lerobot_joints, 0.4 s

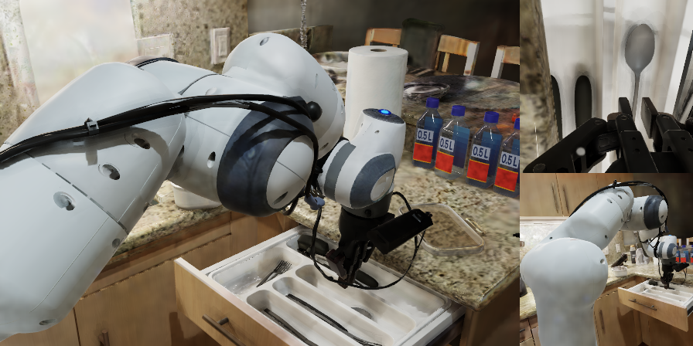R joints 0 54 11 -75 0 131 -78, 740 133 -50, 2 14 -99, -100 6 -1, 13. Camera -6 -350 553, 66 63 -40, 69 -72 0
{"j1.pos": 0.2, "j2.pos": 53.7, "j3.pos": 10.9, "j4.pos": -75.2, "j5.pos": -0.4, "j6.pos": 130.7, "j7.pos": -78.4, "grip.pos": 16}

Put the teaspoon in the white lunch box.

{"j1.pos": 0.5, "j2.pos": 54.9, "j3.pos": 10.8, "j4.pos": -76.7, "j5.pos": -0.5, "j6.pos": 133.0, "j7.pos": -78.4, "grip.pos": 16}
